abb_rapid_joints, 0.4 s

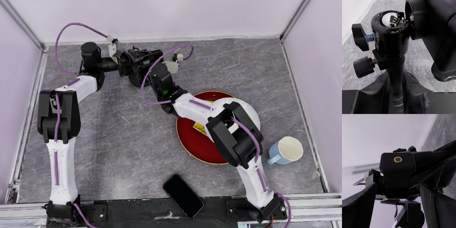R joints 38 130 89 32 16 93, 519 99 177, 91 39 -15, -15 -2 -99, 68. L joints -6 146 102 33 73 10, 560 90 87, 20 -98 -5, -98 -20 1, 15. Camera 11 -26 848, 39 0 -92, -3 -100 -1
T_ROB_R: MoveAbsJ [38.2,129.7,89.4,31.6,15.8,92.9], vmax, fine, tool0;
T_ROB_R: g_MoveTo 67.7;
T_ROB_L: MoveAbsJ [-5.5,145.5,102.3,32.7,72.8,10.0], vmax, fine, tool0;
T_ROB_L: g_MoveTo 15.3;

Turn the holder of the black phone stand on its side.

T_ROB_R: MoveAbsJ [38.2,129.7,89.4,31.5,15.8,92.9], vmax, fine, tool0;
T_ROB_R: g_MoveTo 28.1;
T_ROB_L: g_MoveTo 0.0;
